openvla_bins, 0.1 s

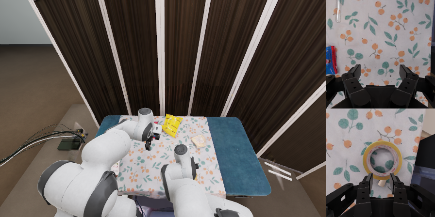R 156 432 966, 20 67 71, 15 70 -70, 32. L -92 252 997, 2 73 69, -13 68 -72, 71. Camera 1104, -1 -71 -71

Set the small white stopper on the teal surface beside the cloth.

120 133 130 129 131 125 157 128 128 128 128 128 128 213
